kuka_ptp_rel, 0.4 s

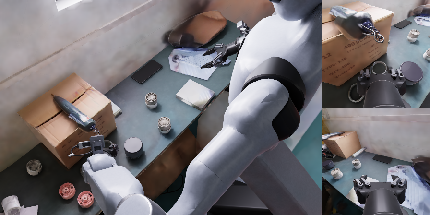R joints -117 73 71 135 24 -32 -37, 297 -334 189, 79 20 -58, 24 -97 -1, 90. L joints 10 -28 57 -88 -56 7 19, 513 167 60, 42 -64 -65, -83 -56 2, 56. Camera 36 691 1018, 28 -62 -74, -91 -41 0

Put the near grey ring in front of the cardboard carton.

L: PTP_REL {A1 1.38, A2 -1.36, A3 0.31, A4 3.48, A5 0.76, A6 -2.60, A7 0.84}
L: GRIP(45.7)
